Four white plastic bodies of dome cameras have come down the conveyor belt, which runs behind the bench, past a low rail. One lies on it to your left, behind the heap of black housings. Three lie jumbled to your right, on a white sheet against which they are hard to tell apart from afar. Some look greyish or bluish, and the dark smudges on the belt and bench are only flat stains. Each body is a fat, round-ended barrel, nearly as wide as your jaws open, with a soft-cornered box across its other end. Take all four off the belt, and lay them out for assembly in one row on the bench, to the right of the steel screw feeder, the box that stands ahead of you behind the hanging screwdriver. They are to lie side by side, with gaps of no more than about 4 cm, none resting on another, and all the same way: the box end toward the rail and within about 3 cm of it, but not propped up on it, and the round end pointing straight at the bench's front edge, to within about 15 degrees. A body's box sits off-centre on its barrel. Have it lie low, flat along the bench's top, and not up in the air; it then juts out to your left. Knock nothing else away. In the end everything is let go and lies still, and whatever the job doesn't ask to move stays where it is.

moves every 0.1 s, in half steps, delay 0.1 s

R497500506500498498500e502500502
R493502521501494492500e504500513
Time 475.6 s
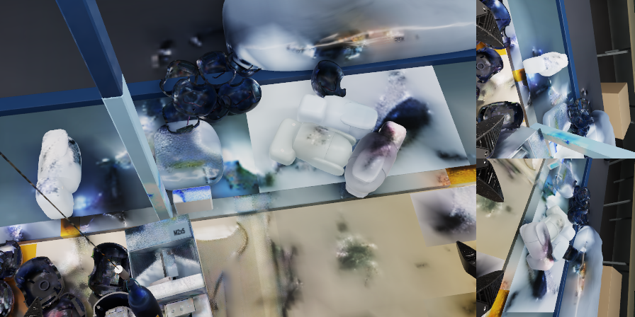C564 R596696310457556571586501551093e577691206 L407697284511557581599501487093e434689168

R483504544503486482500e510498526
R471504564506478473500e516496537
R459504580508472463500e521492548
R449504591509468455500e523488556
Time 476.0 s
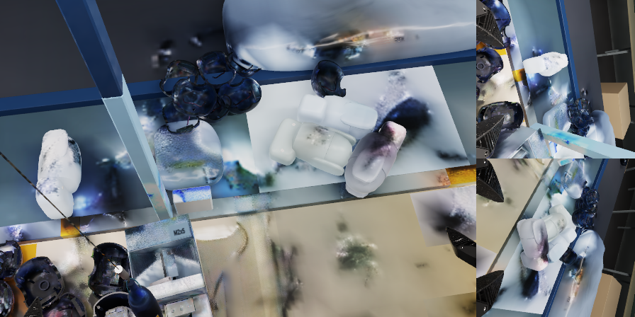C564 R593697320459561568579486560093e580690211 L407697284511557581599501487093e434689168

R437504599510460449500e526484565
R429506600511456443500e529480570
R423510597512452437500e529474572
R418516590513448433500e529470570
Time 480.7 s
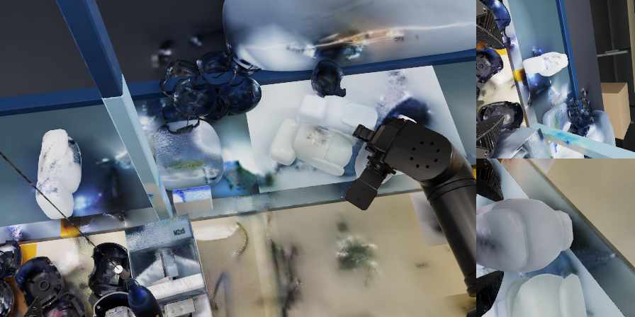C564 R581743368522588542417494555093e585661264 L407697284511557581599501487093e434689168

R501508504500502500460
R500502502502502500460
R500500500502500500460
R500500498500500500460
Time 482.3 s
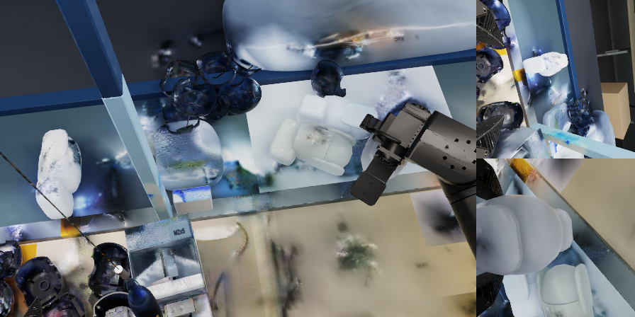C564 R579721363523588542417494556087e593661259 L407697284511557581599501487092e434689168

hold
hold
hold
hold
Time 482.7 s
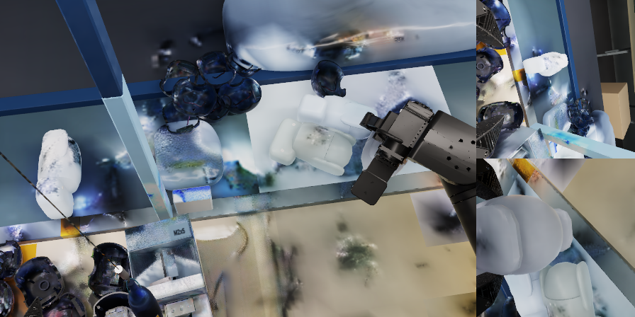C564 R579720363522588543417494556087e594661259 L407697284511557581599501487092e434689168

hold
R495498503e500498502
R484496512506494503490e504496501
R464492521511488506490e508494499
R447490524515482508490e515492496
R425490524518476511490e517490495
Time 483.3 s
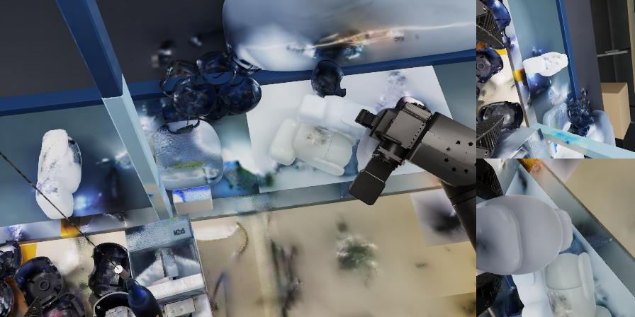C564 R574719366517586549415488551087e595661259 L407697284511557581599501487092e434689168

R411490522522472514490e523488494
R395494509522466516490e526488492
R384498493519462517490e528486490
R374502475517460521490e530484489
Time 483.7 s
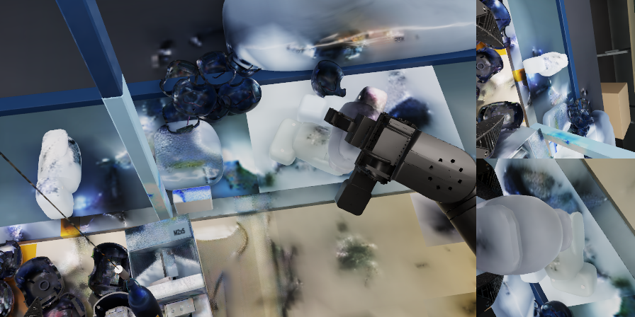C564 R555717369496578563409472529087e600658257 L407697284511557581599501487092e434689168

R372508455514458525490e533484485
R373514431512456528490e533484483
R381518412507458530490e535482481
R391518395503460529490e533482481
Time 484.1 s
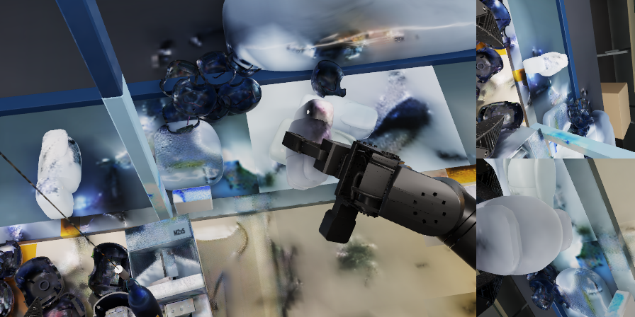C564 R529717359462567564412452498087e606655254 L407697284511557581599501487092e434689168

R403514385501462531490e531482481
R418510379499466530490e532482479
R436508380497472530490e528482480
R448502386495476528490e525484482
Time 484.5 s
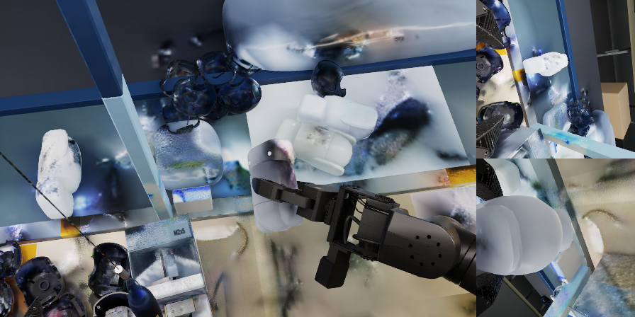C564 R510719337433553552429434477087e612652250 L407697284511557581599501487092e434689168

R461498401494480523490e521486483
R473494419494486521490e516490486
R483492443495490515490e512492490
R490498464496494510490e507494495
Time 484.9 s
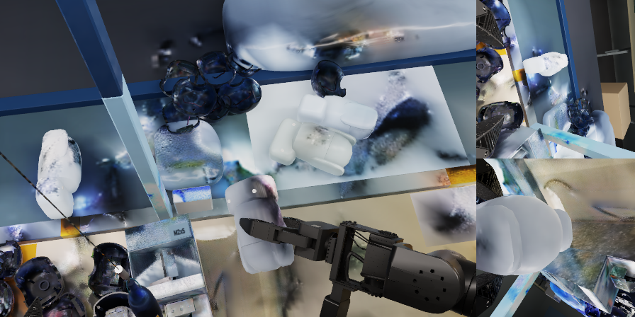C564 R503718319420543541444423471087e616649247 L407697284511557581599501487092e434689168

R496496487e502498498
hold
hold
hold
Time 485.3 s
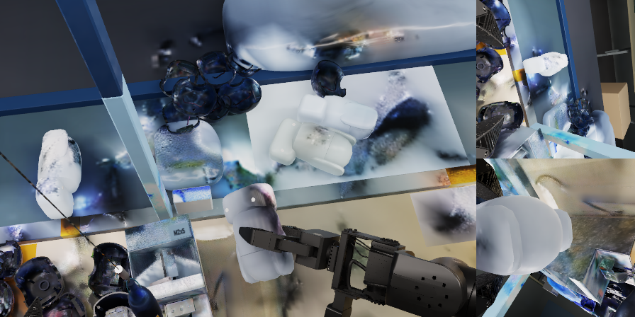C564 R502718316418541540446421471087e617649246 L407697284511557581599501487092e434689168

hold
R496510497500500500506
R497522495
R497532493
R497536493
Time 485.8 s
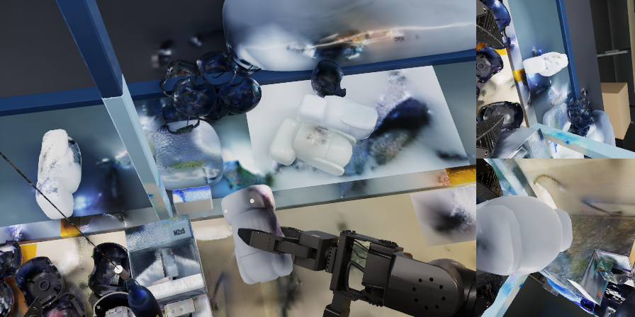C564 R502720315418541540447421471087e617650246 L407697284511557581599501487092e434689168

R497534493
R497526493
R499528494
R497530493
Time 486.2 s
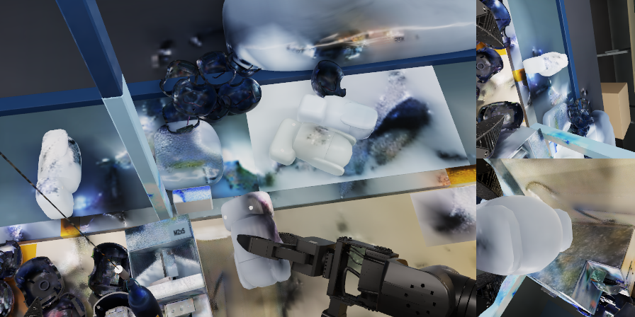C564 R501726314418541540447421471087e615652246 L407697284511557581599501487092e434689168

R497534493
R497534493
R499534494
R499528494
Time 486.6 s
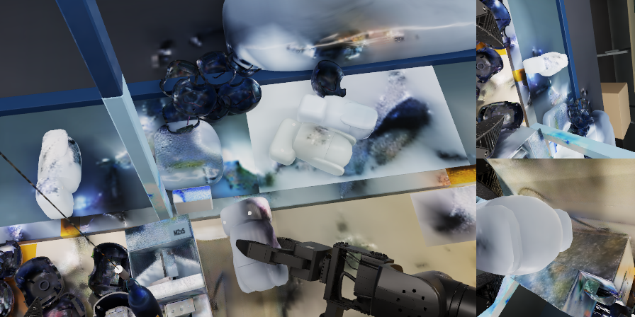C564 R501731313418541540447421471087e613655246 L407697284511557581599501487092e434689168

R499528494
R497530493
R497534493
R497534491
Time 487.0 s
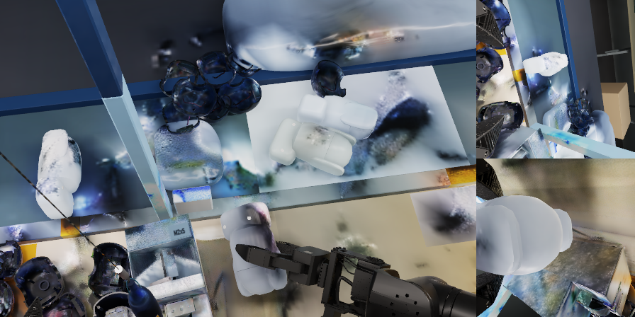C564 R500736312418541540447421471087e611658246 L407697284511557581599501487092e434689168

R497532493
R497528493
R499516496500500498514
R500506498500500498506
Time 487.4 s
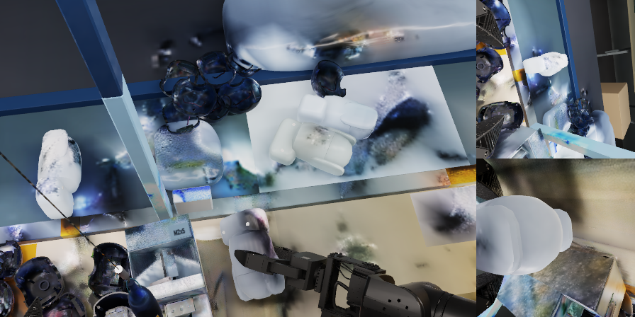C564 R500742311418541540447421471087e609660246 L407697284511557581599501487092e434689168

R500502500500500500504
hold
hold
hold
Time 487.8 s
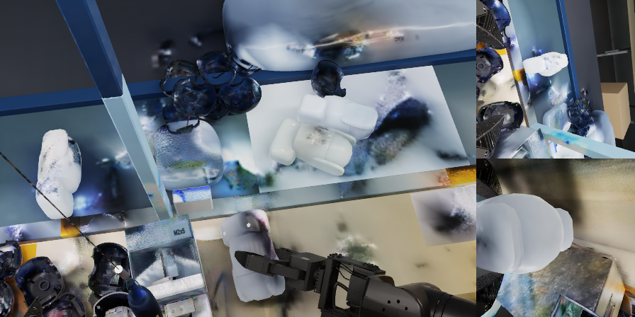C564 R500742311418541540447421471092e609660246 L407697284511557581599501487092e434689168

hold
R509498495
R520492489
R527488486
R520490489
R518490491
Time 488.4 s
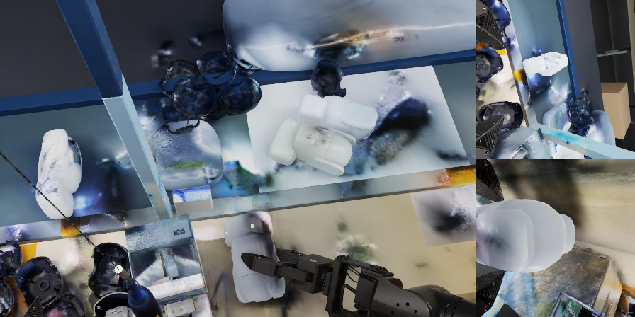C564 R503740310418541540446421471092e612658245 L407697284511557581599501487092e434689168

R520488489
R526486488
R524486488
R524486488
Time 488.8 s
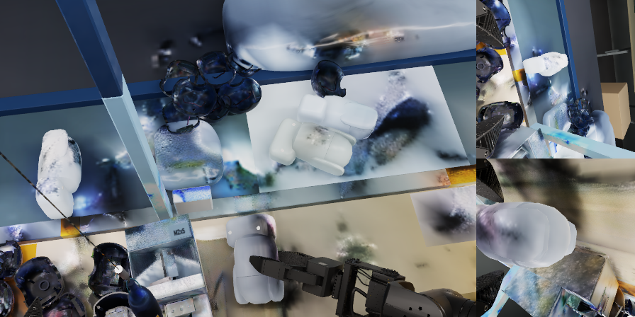C564 R508738308418541540446421471092e615655243 L407697284511557581599501487092e434689168

R520486489
R520488491
R517490493
R515492494
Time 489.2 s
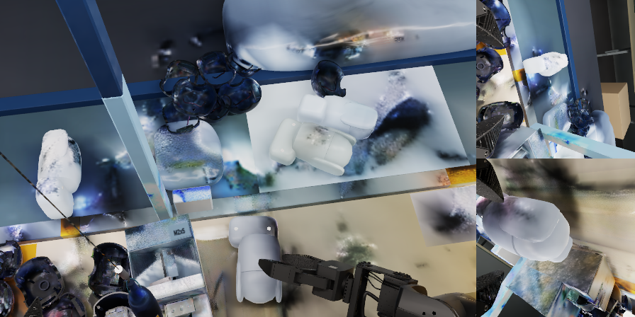C564 R512736306418541539446421471092e618652241 L407697284511557581599501487092e434689168

R511466510
R508438524
R506448525
R502478514
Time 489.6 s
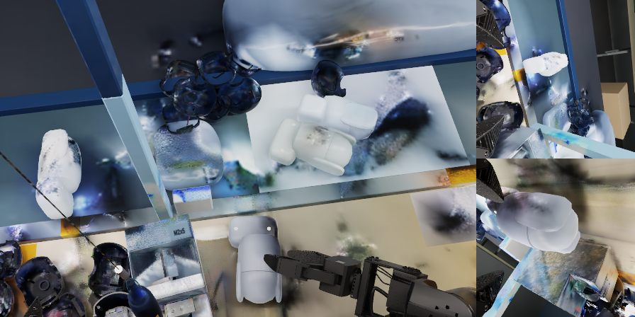C564 R514729308418541539446421471092e621649240 L407697284511557581599501487092e434689168

hold
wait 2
R502502500500498498500e500498502
R504504503505496493500e499498504
R506508511512492488500e497498508
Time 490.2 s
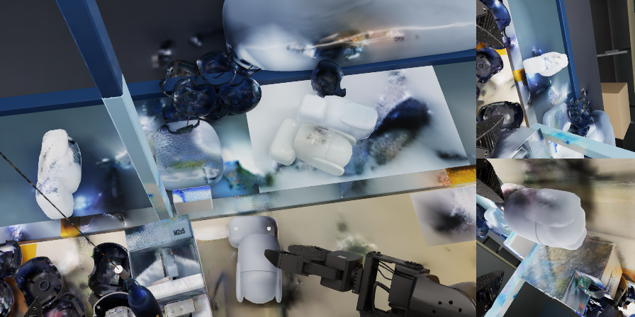C564 R514728308418542539446421470092e621648241 L407697284511557581599501487092e434689168

R508514515519488483500e494500511
R511520522524484478500e492500515
R516522527527480474500e491498517
R524524536531480471500e491496521
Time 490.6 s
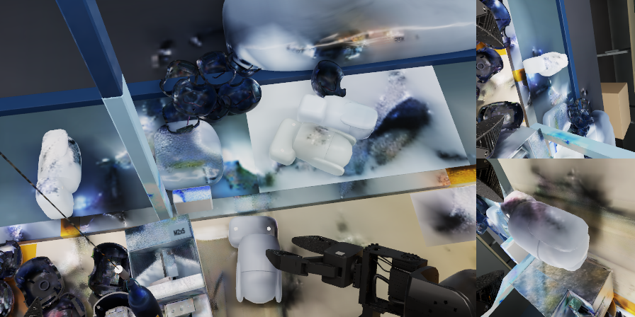C564 R516731311420547537440435454092e620647243 L407697284511557581599501487092e434689168

R531526548536480465500e488494522
R536526554539478462500e488494522
R542522566539478460500e486494524
R551518575539480458500e486492524
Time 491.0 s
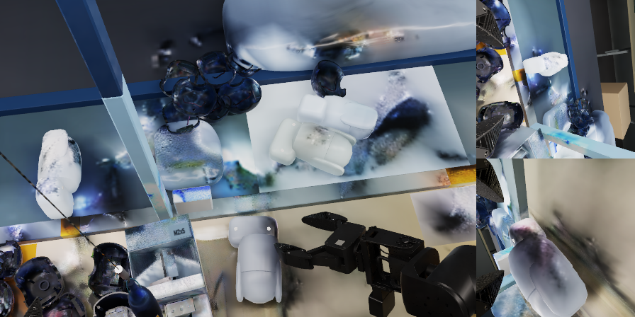C564 R522737321427557539436466431092e618646247 L407697284511557581599501487092e434689168

R554512580540480456500e486490524
R557504584542480456500e486488524
R559494589539482458500e486488524
R559488589537486459500e488488522
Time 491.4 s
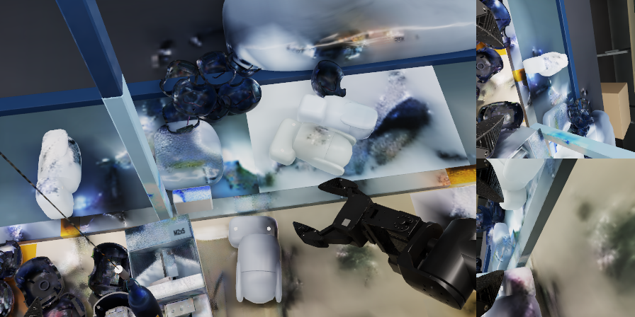C564 R533739337440565547443507418092e615644252 L407697284511557581599501487092e434689168

R553480588536488463500e488488522
R548476579532488467500e489488518
R546476568527490470500e491490517
R537476559522492475500e492490513
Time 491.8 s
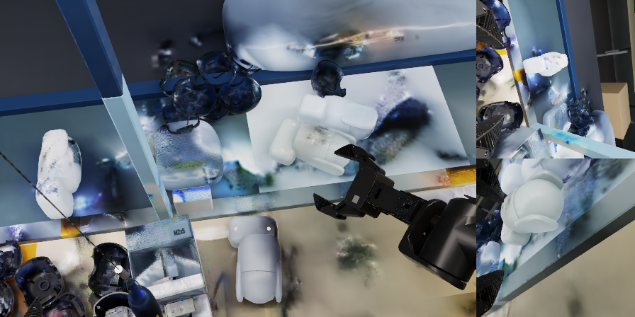C564 R544735353453566558457540419092e613642255 L407697284511557581599501487092e434689168

R525482543517496481500e494494509
R516488525510498489500e497496506
R505494509e500498502
R504498503
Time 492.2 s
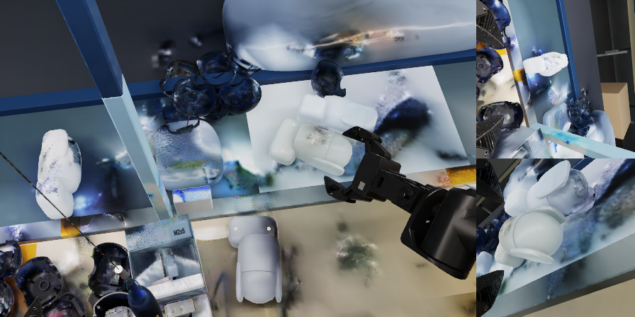C564 R548732361458565564464553423092e612641257 L407697284511557581599501487092e434689168

hold
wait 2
R497508508
R491516517
R487520520
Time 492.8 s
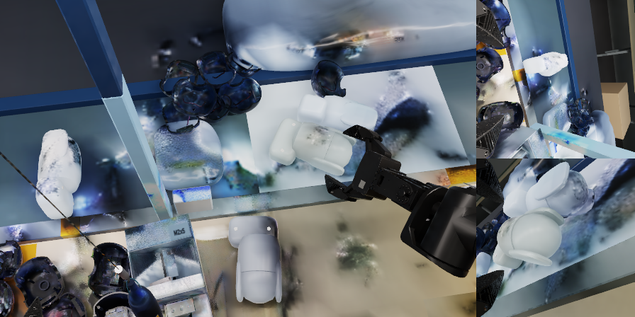C564 R548732362458565564465553423092e611642258 L407697284511557581599501487092e434689168

R487520518
R489520518
R487520518
R489522518
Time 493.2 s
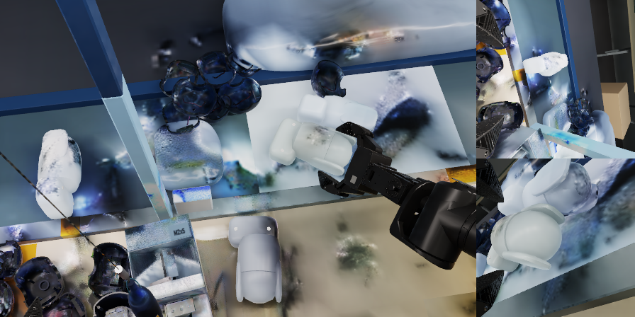C564 R545736366458565564465553423092e606645261 L407697284511557581599501487092e434689168

R489522518
R489522518
R487520518
R487520518
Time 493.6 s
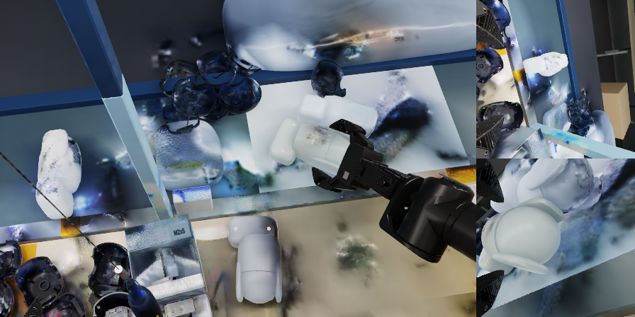C564 R543740370458565564465553423092e600648264 L407697284511557581599501487092e434689168

R489522518
R489522518
R494516513
R497508506
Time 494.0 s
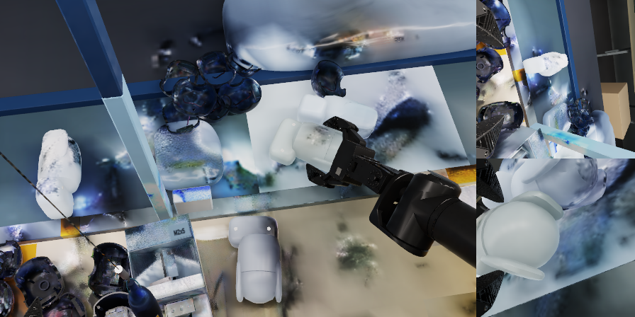C564 R540744374458565564465553423092e594651266 L407697284511557581599501487092e434689168

hold
R500502498500498500460
R498500498500498500460
R500502498500500500460
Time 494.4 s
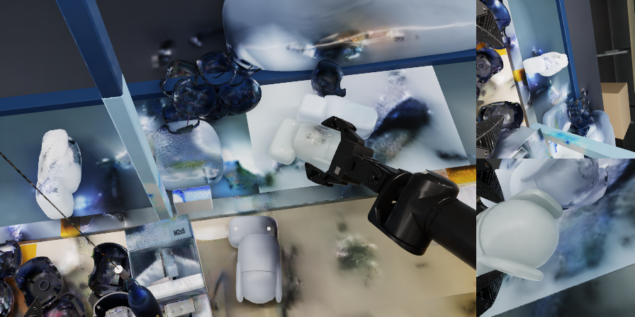C564 R540744374458565563465553423090e593652266 L407697284511557581599501487092e434689168

R500500500500500500460
R500500500500500500460
R500496498
R503492496
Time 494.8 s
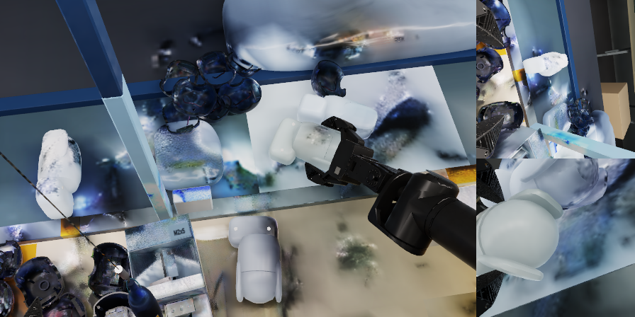C564 R540744374458565563465553423090e594652266 L407697284511557581599501487092e434689168

R496482487
R491470482
R482450473
R481438467
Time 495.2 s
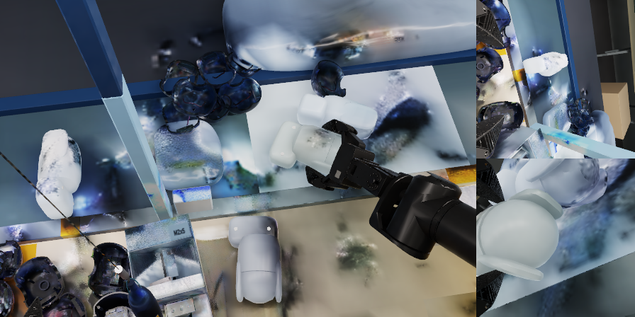C564 R540741370459566563465553422090e598649265 L407697284511557581599501487092e434689168

R480432462
R478432462
R483456477
R490478496
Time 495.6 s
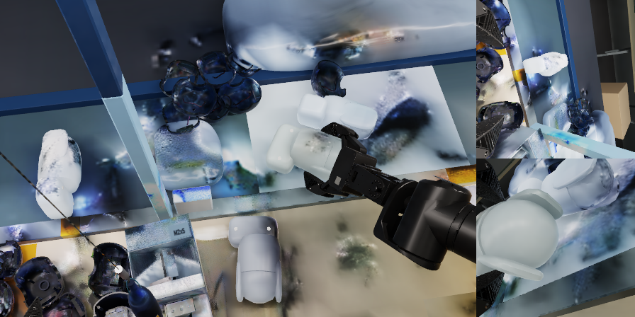C564 R537731363458565563465553422090e606643262 L407697284511557581599501487092e434689168

R499492504
R499494504
R499494504
R499494504
R499494504
R500496502
hold
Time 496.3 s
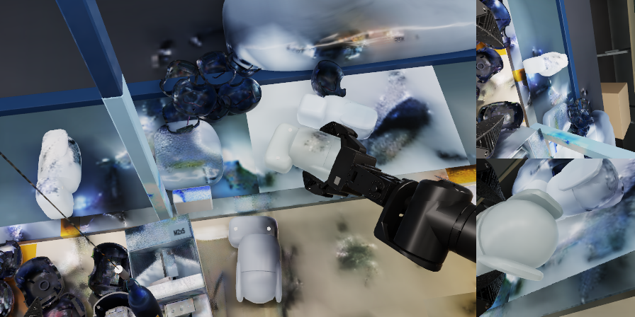C564 R536729362458565563465553423090e607642262 L407697284511557581599501487092e434689168

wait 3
R504500501500502500490e502500498
R514500498501508504490e507498493
R532502493503518509490e516498486
R554510482501526508490e526498478
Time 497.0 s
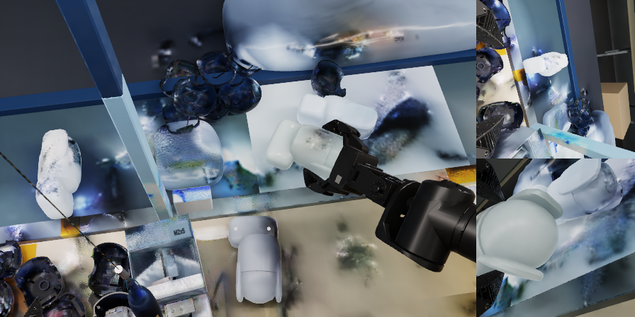C564 R538728363459563566460553425090e608641261 L407697284511557581599501487092e434689168

R569514473501532508490e531498471
R587516465500540510490e536496465
R602520456499544508490e537492461
R617524444497548504490e537490459
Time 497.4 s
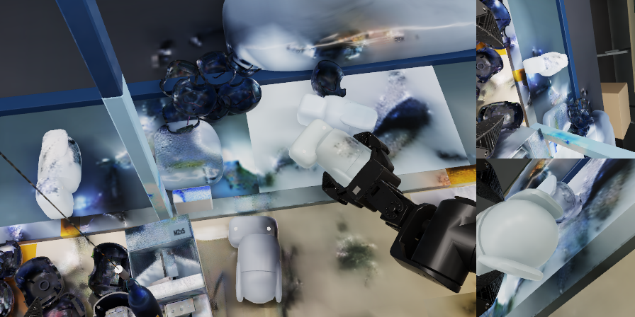C564 R554729359474559577438551440090e615640255 L407697284511557581599501487092e434689168

R625526431496552501490e537488457
R629528418494552499490e535488457
R626526409493548495490e533486457
R619522404491546492490e529486460
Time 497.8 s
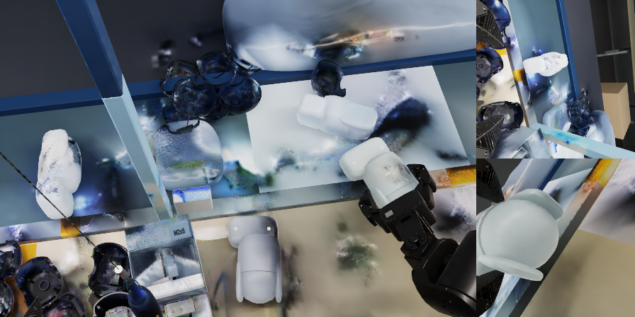C564 R580732346503560580420550466090e622638247 L407697284511557581599501487092e434689168

R605518406491540490490e524486463
R585514415491532490490e519488471
R564510431491524492490e514490478
R535508457495514495490e508494487
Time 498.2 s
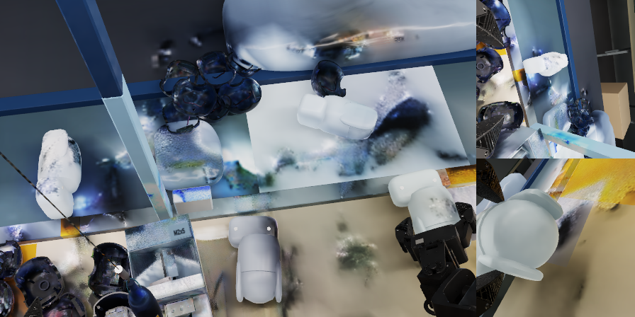C564 R600734329528563573417553486090e626635240 L407697284511557581599501487092e434689168

R513506480496504497490e503498494
R502506490
R501504494
hold
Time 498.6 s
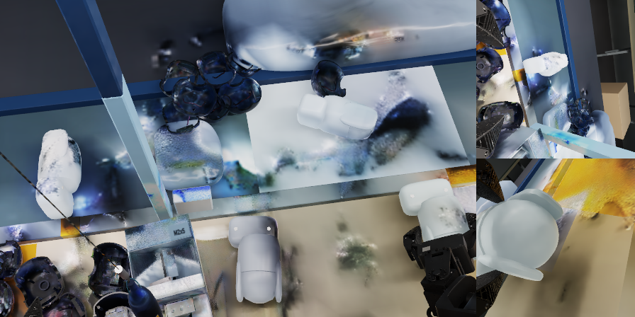C564 R603735325532563570417555489090e627634239 L407697284511557581599501487092e434689168

R500504498
hold
hold
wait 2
R500512498500502500506
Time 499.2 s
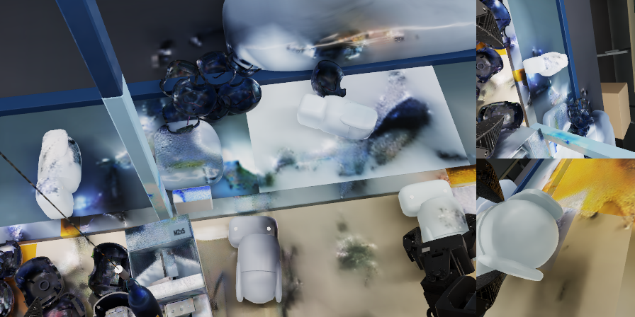C564 R603735325532564570417555488090e627635239 L407697284511557581599501487092e434689168

R499524496
R497530493
R499532492
R499530492
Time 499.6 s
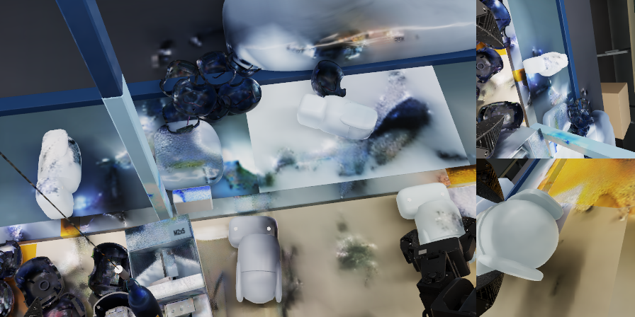C564 R602739324533564570417554489090e626637240 L407697284511557581599501487092e434689168

R499532492
R499522494
R498510498500498500514
R498502500
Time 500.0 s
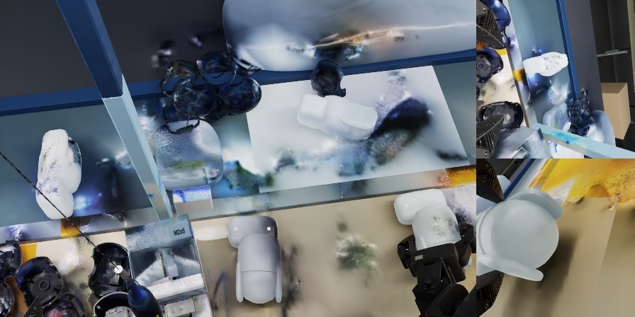C564 R602744323533564570417554489090e625639241 L407697284511557581599501487092e434689168

hold
R500504498
R500504498
hold
